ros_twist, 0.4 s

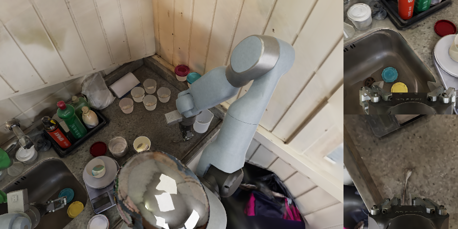R 250 -353 223, 0 -1 -100, 90 -44 0, 19. L 413 219 293, 40 -27 -87, -56 -83 0, 94. Camera -56 53 1200, 38 -40 -83, -72 -70 0

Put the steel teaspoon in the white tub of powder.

right_twist: {linear: {x: -0.001, y: 0.001, z: -0.014}, angular: {x: 0.00, y: 0.00, z: 0.00}}
right_gripper: {position: 0.019}
left_twist: {linear: {x: 0.000, y: 0.000, z: 0.000}, angular: {x: 0.00, y: 0.00, z: 0.00}}
left_gripper: {position: 0.095}
